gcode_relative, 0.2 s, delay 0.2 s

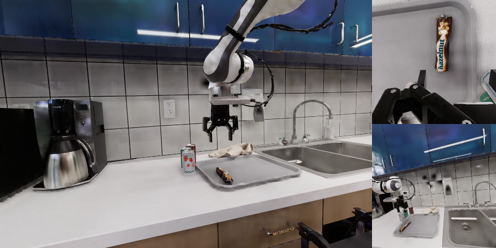R 509 147 159, 0 0 -100, 8 100 0, 82. Camera -58 426 282, 97 -23 -7, -23 -97 -4

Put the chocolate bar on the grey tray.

G91 G1 X-0.7 Y-1.5 Z-27.3 A0.0 B0.0 C-0.8 S63.8
